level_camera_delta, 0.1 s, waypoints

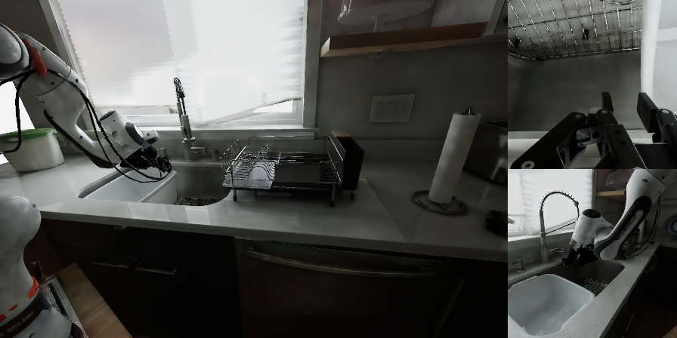R -448 381 923, 26 85 46, -92 7 40, 32. Camera 417, -2 40 92, 100 5 0

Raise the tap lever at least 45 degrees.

R522492528512512497493
